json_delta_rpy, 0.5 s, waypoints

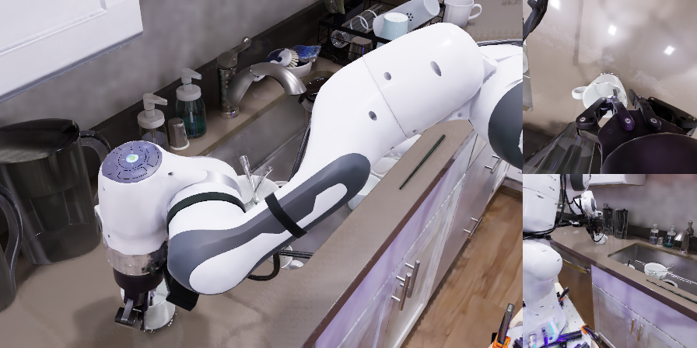R 512 446 47, 16 0 -99, -55 83 -9, 32. Camera -15 687 768, 56 -54 -62, -69 -72 0

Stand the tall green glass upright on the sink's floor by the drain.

{"arm": {"position": {"x": -2.1, "y": -54.3, "z": 68.2}, "rotation": {"roll": 0.2, "pitch": -0.9, "yaw": -0.7}, "grip": 0.37}}
